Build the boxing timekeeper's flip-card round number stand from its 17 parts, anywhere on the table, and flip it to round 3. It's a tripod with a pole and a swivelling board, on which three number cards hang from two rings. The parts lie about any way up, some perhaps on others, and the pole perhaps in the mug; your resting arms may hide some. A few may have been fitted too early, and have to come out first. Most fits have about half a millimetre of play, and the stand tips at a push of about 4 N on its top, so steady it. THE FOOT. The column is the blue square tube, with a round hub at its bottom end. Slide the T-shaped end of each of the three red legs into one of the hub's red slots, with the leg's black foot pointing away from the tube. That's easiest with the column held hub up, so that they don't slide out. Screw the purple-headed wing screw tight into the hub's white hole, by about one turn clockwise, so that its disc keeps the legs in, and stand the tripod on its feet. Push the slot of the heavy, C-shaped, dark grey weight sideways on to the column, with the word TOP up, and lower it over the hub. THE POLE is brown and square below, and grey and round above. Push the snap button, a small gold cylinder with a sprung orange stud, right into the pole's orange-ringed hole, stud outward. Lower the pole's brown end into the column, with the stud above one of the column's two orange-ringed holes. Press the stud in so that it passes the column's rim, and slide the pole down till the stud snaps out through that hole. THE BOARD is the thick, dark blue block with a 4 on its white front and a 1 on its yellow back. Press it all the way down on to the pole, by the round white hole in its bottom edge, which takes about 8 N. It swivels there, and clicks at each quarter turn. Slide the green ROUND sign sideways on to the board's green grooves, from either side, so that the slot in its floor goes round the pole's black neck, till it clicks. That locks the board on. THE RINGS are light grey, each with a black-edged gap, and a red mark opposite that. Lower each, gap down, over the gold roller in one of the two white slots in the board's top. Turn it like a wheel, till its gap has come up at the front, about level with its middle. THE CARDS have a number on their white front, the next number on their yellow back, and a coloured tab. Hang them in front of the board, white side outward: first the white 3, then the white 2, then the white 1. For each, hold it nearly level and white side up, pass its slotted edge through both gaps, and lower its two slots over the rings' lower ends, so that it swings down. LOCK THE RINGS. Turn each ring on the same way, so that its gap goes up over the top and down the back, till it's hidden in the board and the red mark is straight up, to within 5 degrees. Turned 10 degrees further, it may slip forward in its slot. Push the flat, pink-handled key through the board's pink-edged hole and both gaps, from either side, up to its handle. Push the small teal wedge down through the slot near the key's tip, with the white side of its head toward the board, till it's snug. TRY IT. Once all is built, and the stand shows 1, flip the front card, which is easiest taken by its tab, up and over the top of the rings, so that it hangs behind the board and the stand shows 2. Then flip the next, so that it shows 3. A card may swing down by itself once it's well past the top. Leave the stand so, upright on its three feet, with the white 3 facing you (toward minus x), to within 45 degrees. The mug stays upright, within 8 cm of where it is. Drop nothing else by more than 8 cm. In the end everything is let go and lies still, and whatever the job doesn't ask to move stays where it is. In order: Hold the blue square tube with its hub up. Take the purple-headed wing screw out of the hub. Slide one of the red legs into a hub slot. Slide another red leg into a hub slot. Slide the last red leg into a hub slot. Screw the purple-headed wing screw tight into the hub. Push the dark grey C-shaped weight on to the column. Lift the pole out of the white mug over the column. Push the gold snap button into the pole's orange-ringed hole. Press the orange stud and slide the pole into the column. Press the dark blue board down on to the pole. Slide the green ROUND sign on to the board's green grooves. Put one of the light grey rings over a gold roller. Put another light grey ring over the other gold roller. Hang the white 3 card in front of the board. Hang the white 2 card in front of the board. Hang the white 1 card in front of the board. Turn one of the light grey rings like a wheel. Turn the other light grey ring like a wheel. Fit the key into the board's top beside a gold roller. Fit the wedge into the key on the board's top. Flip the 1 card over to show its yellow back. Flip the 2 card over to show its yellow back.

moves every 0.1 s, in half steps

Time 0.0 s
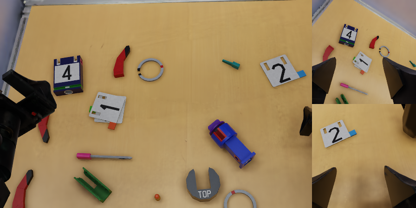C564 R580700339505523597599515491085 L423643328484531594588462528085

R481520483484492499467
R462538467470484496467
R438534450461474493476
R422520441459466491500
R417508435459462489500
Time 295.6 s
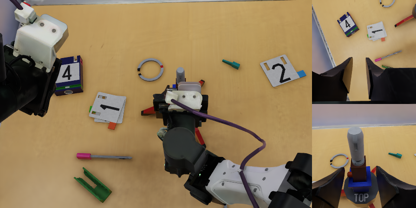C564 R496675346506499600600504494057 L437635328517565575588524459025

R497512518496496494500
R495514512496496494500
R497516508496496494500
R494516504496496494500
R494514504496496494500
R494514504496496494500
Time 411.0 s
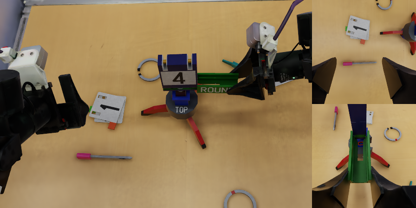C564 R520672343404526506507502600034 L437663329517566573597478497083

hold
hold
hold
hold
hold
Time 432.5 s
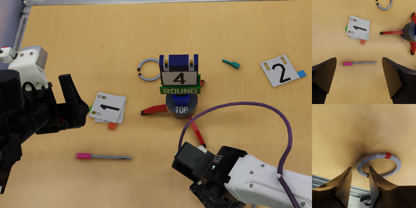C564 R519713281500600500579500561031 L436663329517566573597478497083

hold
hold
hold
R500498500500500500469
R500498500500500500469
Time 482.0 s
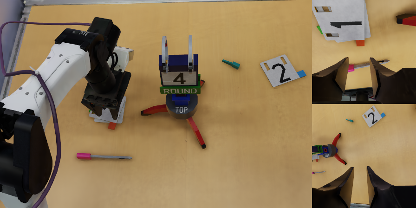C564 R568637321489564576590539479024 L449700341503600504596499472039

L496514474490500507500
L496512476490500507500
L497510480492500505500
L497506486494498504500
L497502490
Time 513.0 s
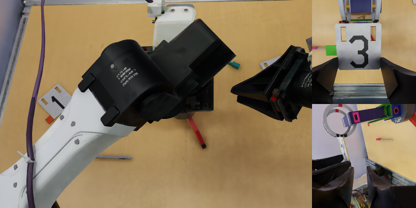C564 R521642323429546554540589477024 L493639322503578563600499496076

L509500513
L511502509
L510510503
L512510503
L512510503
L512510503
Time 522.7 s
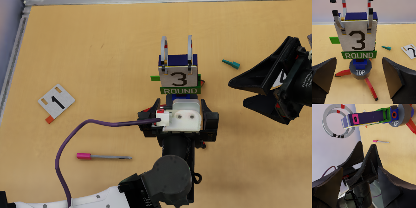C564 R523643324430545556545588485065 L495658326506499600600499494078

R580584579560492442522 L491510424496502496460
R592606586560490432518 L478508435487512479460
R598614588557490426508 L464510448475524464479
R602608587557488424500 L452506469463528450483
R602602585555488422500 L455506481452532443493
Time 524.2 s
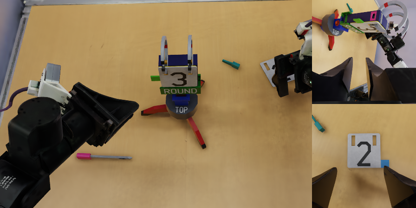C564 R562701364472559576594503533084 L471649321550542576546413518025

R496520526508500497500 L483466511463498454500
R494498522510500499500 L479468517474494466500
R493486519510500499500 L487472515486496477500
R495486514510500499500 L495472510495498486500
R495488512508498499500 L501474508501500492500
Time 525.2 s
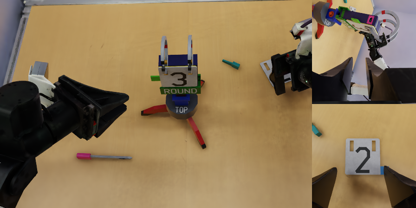C564 R562701367472556578594501534084 L469645323556544570529410533025

L499492508
L498498506
L498498504
L498498504
L498498504
hold
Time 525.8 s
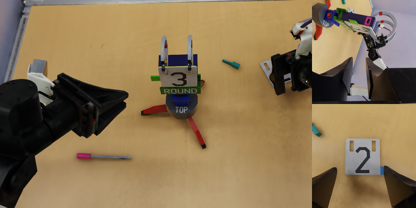C564 R562702367472556578594501534084 L468645324556543571529410532025

hold
hold
hold
R503514512500504500500
R502524524500504498500
R502526526
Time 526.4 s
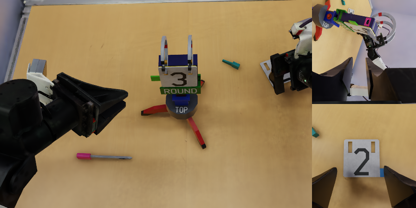C564 R562704369472557578594501533084 L468644324555543572529410532025

R498524524
R493514519
R491508521
R493504517
R493506513
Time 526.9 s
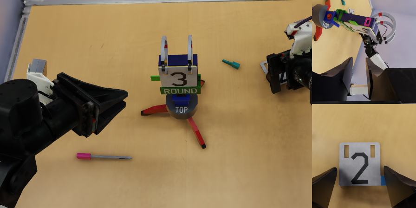C564 R561709372473558577594500533084 L468645324555543572529410532025

R495508510
R493510511
R493512511500502502500
R495506508
R494504504
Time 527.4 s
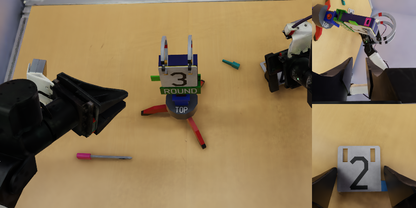C564 R561710374473557578594500533084 L468645324555543572529410532025

R496504498
R496504496
R496504496
R496504496
R496504496
R498504496
R500504498
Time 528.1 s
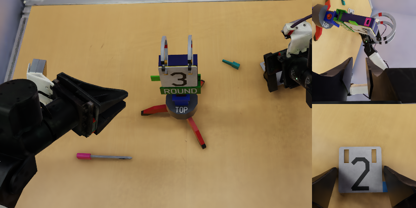C564 R560710374473557578595500532084 L468645324555543572529410532025

R502504498
R502504498
R502504498
R502504498
R502504498498500500478
R502504498498500500478
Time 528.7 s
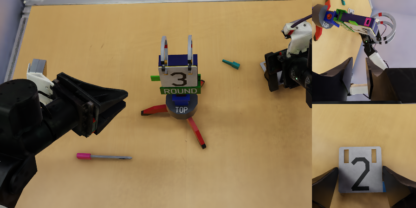C564 R560710374474557578595500532077 L468645324555543572529410532025

R500504498498500500483
R502504498498500500487
R502504498500500500487
R502504498500500500487
R500504498
R500504498
R500504498
R500504498
R500504496
R500504496
R500504496
R500504496
R502504496
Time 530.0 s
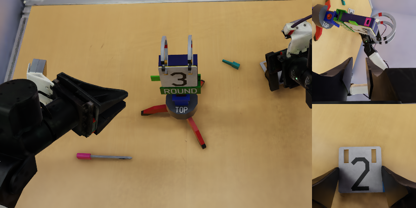C564 R560710374474556578595500532075 L468645324555543572529410532025

R502504496
R500504496
R500504496
R500504496
R501492488492500499490
R501478480486500499490
R500452472484500499490
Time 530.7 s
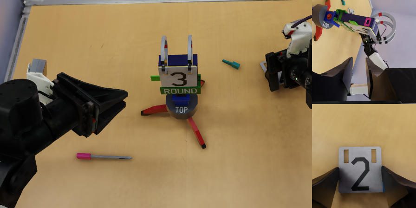C564 R560710373474557578595500532075 L468645324555543572529410532025

R500424468482502499490
R495384460482504499490
R489348461488508501490
R475318456494512500490
R462308446498514502490
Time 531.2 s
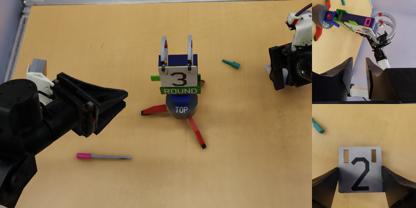C564 R559695365477568570596503528075 L468645324555543572529410532025

R453324429496516502490
R450344415492520501490
R451364403490524499490
R451372397490526499490
R451378391492528499490
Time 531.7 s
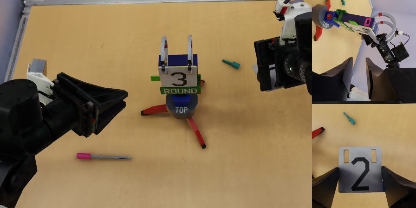C564 R546673349482572567598504522075 L468645324555543572529410532025

R450380389496530498490
R450386389500532496490
R450392387502534494490
R450398387504536494490
R452402389506538494490
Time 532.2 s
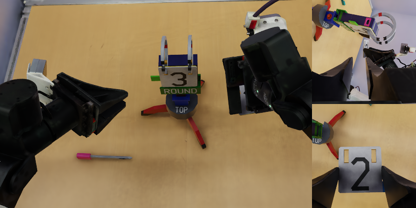C564 R529658328491576565599501512075 L468645324555543572529410532025

R455408391512538493490
R457414395513538491490
R449426405517536489490
R444434414521534487490
R424438441527528488490
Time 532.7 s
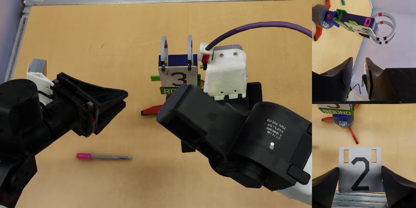C564 R509646308500572569600497503075 L468645324555543572529410532025

R405434464536520492490
R422440533534514496490
R446450588530510498490
R496460613522510499490
R522456617518510499490
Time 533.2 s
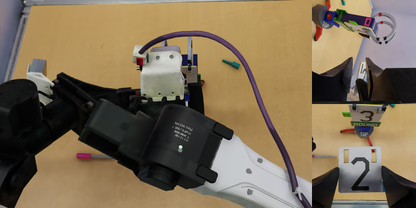C564 R491643315505564576600495498076 L468645324555543572529410532025

R528456588516508501490
R518456565514504503490
R513464537512502503490
R507468520510500501490
R505470510508500503490
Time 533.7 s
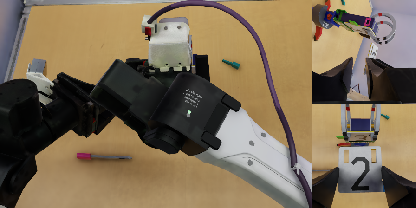C564 R494642324507562578600495495075 L468645324555543572529410532025

R504470506508500503490
R506470506508500503490
R506468506508500503490
R506470506508502503490
R506474504506502504490
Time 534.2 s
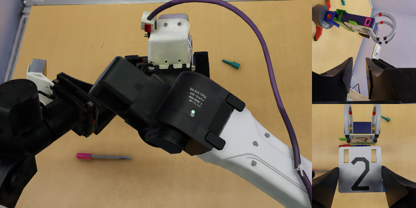C564 R493638325505560580600497496075 L468645324555543572529410532025

R508488503
R508502501
R508506499
R508506499
R506506500
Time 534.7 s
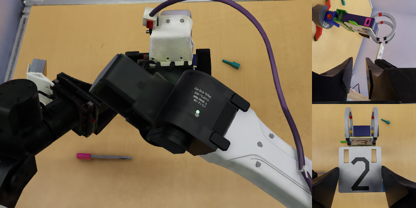C564 R494637325505559581600498495075 L468645324555543572529410532025

R506506500
R504506500
R502506500
R500506498
R500504500
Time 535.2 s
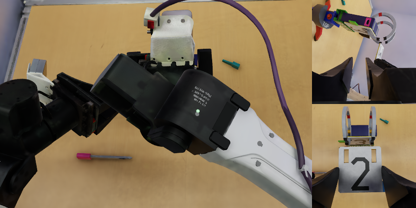C564 R495638325506559580600496495075 L468645324555543572529410532025

R498504500
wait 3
R496498504500500504490
R495498510500498506490
R499498512
R499500514
R497494508500498506490
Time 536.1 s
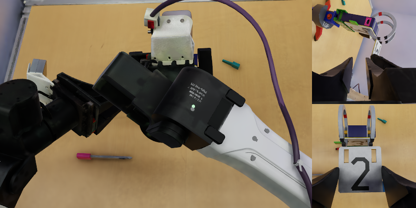C564 R496640327509560579600493494075 L468645324555543572529410532025

R494484502503498510490
R492478501503498512490
R492478501503496512490
R492478501503496510490
R492478501503498512490
R492478501503498512490
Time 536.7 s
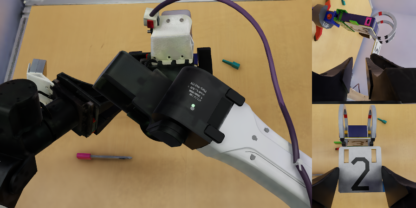C564 R495640327508560580600494494075 L468645324555543572529410532025

R494482500503498510490
R496488498502498506490
R498492498
R502492498
R504494496
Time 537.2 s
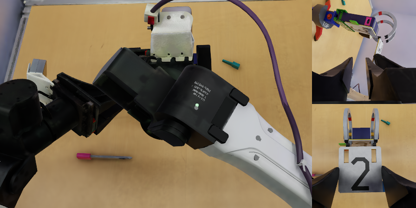C564 R494638328505559580600498495075 L468645324555543572529410532025

R504498496
R504502496
R504506498
R502510498
R500508500
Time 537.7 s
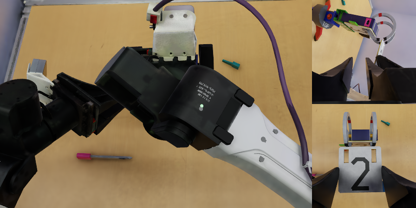C564 R495637328505559581600498495075 L468645324555543572529410532025

R500506500
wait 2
R500502506
R503502512500500500490
R503502514
R501502512
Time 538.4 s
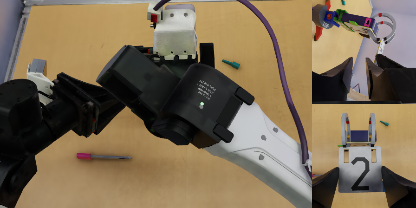C564 R496638328506559581600497495075 L468645324555543572529410532025

R499504508
R494504504
R494504504
R494502502
R496502502
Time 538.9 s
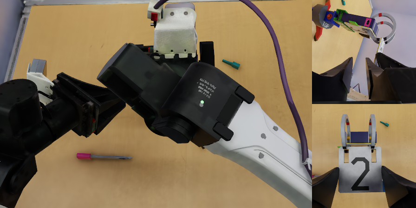C564 R495638329505559581600498495075 L468645324555543572529410532025

hold
hold
hold
hold
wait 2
R498496506504500504490
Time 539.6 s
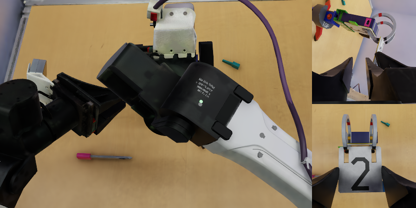C564 R495638329505559580600498495075 L468645324555543572529410532025

R497494510506500504490
R495490516508500505490
R495484514511500507490
R501486512508500505490
R507490508506500502490
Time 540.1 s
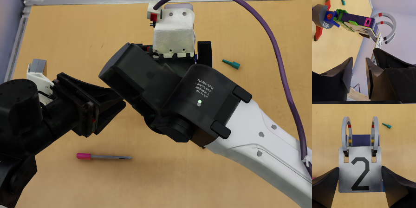C564 R494640331504558582600499496075 L468645324555543572529410532025

R506488506506500502490
R504490506
R504490502
R502488502
R504488502
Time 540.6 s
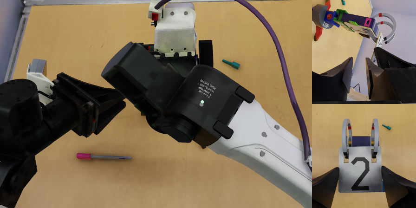C564 R495640332504557582600499496075 L468645324555543572529410532025

R504488502
R504490502
R504492500
R502494500
hold
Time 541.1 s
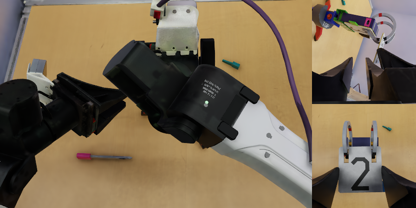C564 R495638332503556583600501496075 L468645324555543572529410532025

hold
hold
R494496506510504501490
R487490509519504507490
R484492507526504506490
R486490505533504508490
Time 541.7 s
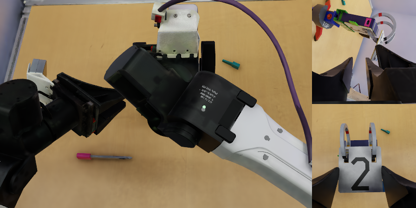C564 R496640333505551586600500494075 L468645324555543572529410532025

R484486501537502508490
R482482499539502509490
R484482503543502509490
R484484505545502509490
R486488503545502507490
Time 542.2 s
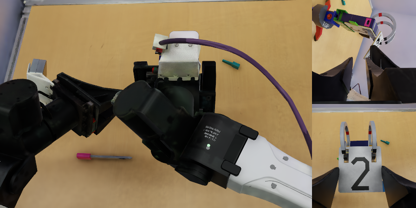C564 R496642332506532594600501494076 L468645324555543572529410532025

R486486503545502507490
R488484501543500507490
R490484499541500507490
R490482499537498508490
R490482501537498508490
